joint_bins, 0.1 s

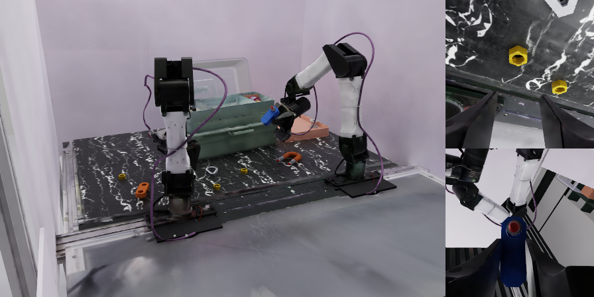R joints 11 101 61 -69 -74 45, 208 -93 182, -27 92 -27, -84 -36 -41, 26. L joints -16 74 48 -64 1 -42, 154 236 73, 0 0 -100, 44 -90 0, 46. Camera -919 553 583, 86 -35 -37, -38 -93 0

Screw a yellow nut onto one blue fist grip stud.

128 128 128 128 128 128 0 128 132 122 138 128 127 127
